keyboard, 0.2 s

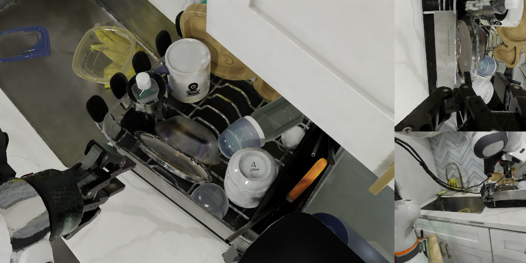R -104 548 215, 44 72 54, 45 -70 56, 35. Camera 780, 0 89 46, 100 0 0

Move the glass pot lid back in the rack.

> f1
